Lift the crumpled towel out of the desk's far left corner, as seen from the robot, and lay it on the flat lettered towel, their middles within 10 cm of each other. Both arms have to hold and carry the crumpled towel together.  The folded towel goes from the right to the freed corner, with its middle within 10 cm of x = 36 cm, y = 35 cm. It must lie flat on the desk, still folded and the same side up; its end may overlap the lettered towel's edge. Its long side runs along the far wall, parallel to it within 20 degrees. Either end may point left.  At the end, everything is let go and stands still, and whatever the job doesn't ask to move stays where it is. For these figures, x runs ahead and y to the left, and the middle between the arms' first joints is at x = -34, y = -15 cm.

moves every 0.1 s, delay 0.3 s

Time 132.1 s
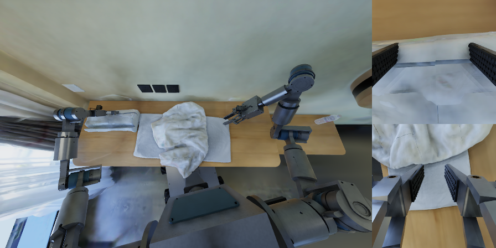C573 R560666301459591493521517596032e624649279 L352706334500591542600500499093e367638222

hold
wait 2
L500495499
L500491498
L500484495501500500500
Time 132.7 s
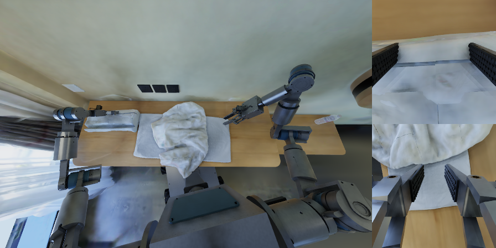C573 R560666301459591493521517596032e624649279 L352706334500591542600500498093e367638222

L500477493
L499483490503500500500
L500491488504500500500
L499495486503499501500
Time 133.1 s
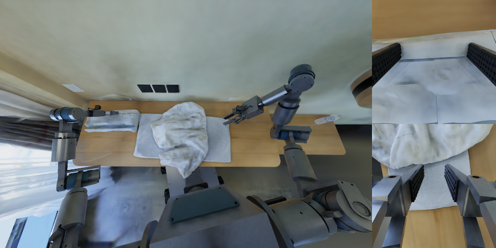C573 R560666301459591493521517596032e624649279 L352702332500591541600501498093e366638220

L499494487503499501500
L500494487503500500500
L499497492
L499500492502500500500
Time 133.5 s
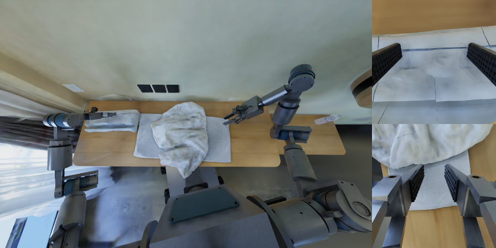C573 R560666301459591493521517596032e624649279 L352697327500589546600501499093e363641213

L500499488504500500500
L500499485504500500500
L500500486504500500500
L499499486504499500500
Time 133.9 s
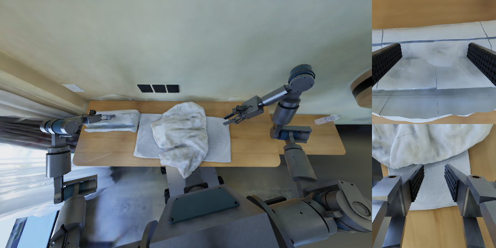C573 R560666301459591493521517596032e624649279 L352696323500587549600501499093e361644206

L499499485503499500500
L500500485503500500500
L500500491
L500500491503500500500
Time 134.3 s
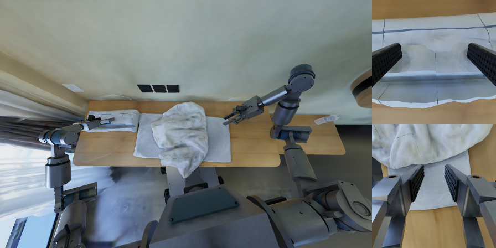C573 R560666301459591493521517596032e624649279 L352696318500584554600501499093e359648198

L500499488504500500500
L500501485504500500500
L500500485504500500500
L500500485504500500500
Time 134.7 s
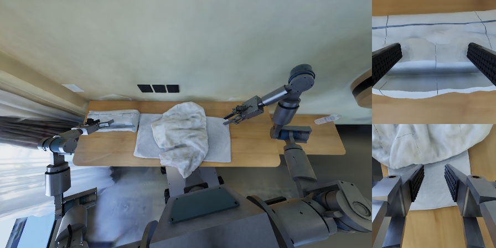C573 R560666301459591493521517596032e624649279 L352694314500582558600501499093e359651190

L500500486504499500500
L500500486504499500500e509513481
L500500490
L500502490502500500500
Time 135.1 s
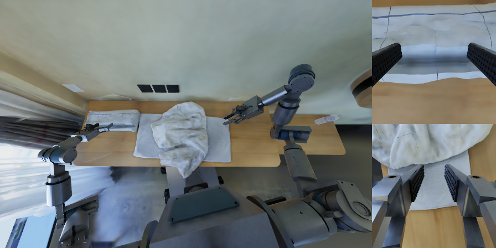C573 R560666301459591493521517596032e624649279 L352695306500578563600500500093e360656179

L500503489504500500500
L500505486505500500500
L501505486505500500500
L501505486504499500500
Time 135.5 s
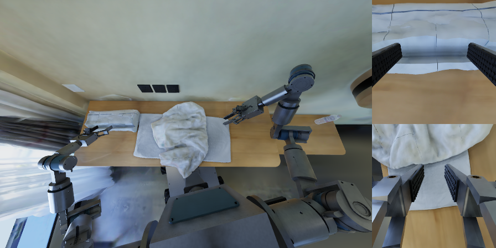C573 R560666301459591493521517596032e624649279 L352695302499575566600501501093e363660172

L500504487504499500500e518514481
L500503488504500500500e518512484
L500506490504500499500
L500510491504499500500
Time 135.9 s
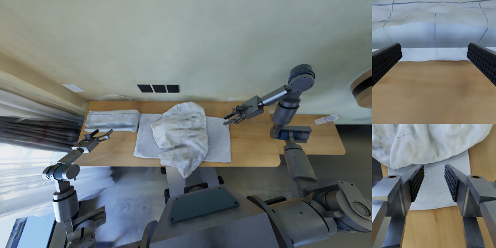C573 R560666301459591493521517596032e624649279 L352697296499570571600501501093e368665162

L500511491504499500500
L500511491504499500500
L501510490505499500500
L501510490504500500500
